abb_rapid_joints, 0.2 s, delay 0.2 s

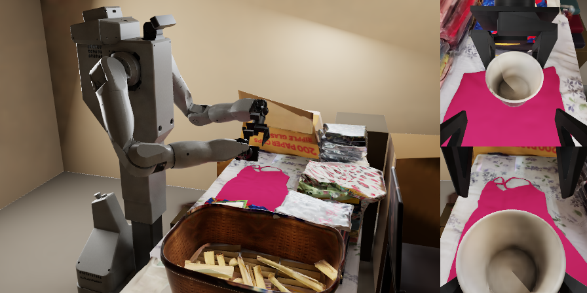R joints -42 -36 65 93 -31 -17 45, 523 94 258, -6 87 -49, 100 7 1, 56. L joints 12 34 -13 -103 -1 25 81, 521 154 303, 6 -80 -59, -100 -7 0, 83. Camera 1041 -1637 961, -34 88 -34, 93 36 0
T_ROB_R: MoveAbsJ [-42.0,-35.7,64.9,93.3,-31.4,-16.7,44.9], vmax, fine, tool0;
T_ROB_R: g_MoveTo 55.9;
T_ROB_L: MoveAbsJ [12.0,34.4,-13.0,-103.3,-0.6,24.7,81.3], vmax, fine, tool0;
T_ROB_L: g_MoveTo 83.0;

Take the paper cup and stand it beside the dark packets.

T_ROB_R: g_MoveTo 54.0;
T_ROB_L: MoveAbsJ [13.0,32.6,-16.3,-103.7,-1.5,26.1,78.5], vmax, fine, tool0;
T_ROB_L: g_MoveTo 83.7;
